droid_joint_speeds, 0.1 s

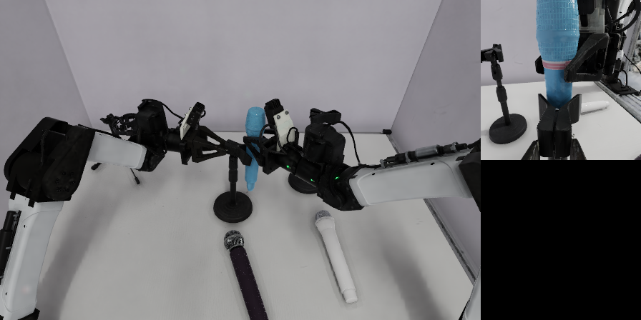R joints 44 104 60 41 0 0, 395 -25 256, 72 69 -5, -69 72 1, 38. L joints -22 132 88 49 81 -5, 412 49 211, -23 -97 0, -97 23 2, 27. Camera -182 8 680, 76 0 -65, 0 -100 1

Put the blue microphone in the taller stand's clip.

[0.00, 0.01, -0.01, 0.04, 0.02, 0.01, 1.00, 0.00, 0.00, 0.00, -0.03, 0.02, 0.00, 0.31]
